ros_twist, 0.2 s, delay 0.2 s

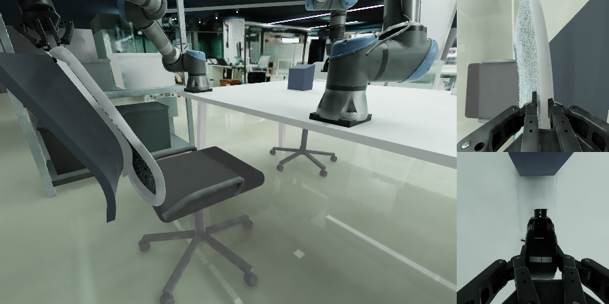R 519 -124 167, 0 -5 -100, 100 0 0, 45. L -705 -46 208, 11 -37 -92, -99 4 -14, 16. Camera -717 -849 192, 54 75 -39, 81 -59 -2

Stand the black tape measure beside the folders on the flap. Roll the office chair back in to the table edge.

right_twist: {linear: {x: -0.004, y: 0.066, z: -0.141}, angular: {x: 0.00, y: 0.00, z: 0.00}}
right_gripper: {position: 0.005}
left_twist: {linear: {x: 0.000, y: 0.000, z: 0.000}, angular: {x: 0.00, y: 0.00, z: 0.00}}
left_gripper: {position: 0.000}
